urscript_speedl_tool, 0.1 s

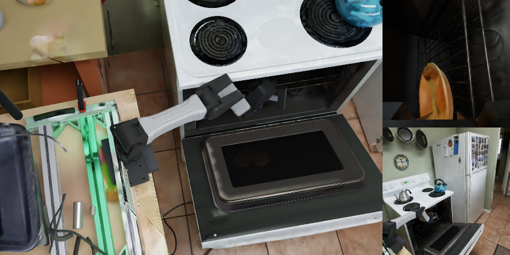R 254 1449 778, 38 45 81, 6 86 -51, 40. Camera 1173, 0 93 36, 100 0 0

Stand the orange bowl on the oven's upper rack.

speedl(in_tool([0.000, 0.016, -0.024, 0.00, 0.00, 0.00]), a=5)
rq_move(113)
